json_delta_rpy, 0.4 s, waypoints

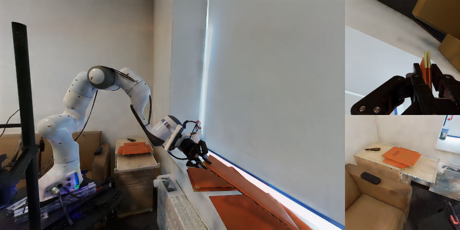R 180 -706 296, -59 -79 -18, -25 39 -89, 17. Camera -348 -858 546, 86 50 -11, 51 -86 3

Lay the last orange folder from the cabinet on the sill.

{"arm": {"position": {"x": -5.3, "y": -78.8, "z": -103.5}, "rotation": {"roll": -12.7, "pitch": -9.3, "yaw": 21.9}, "grip": 0.00}}
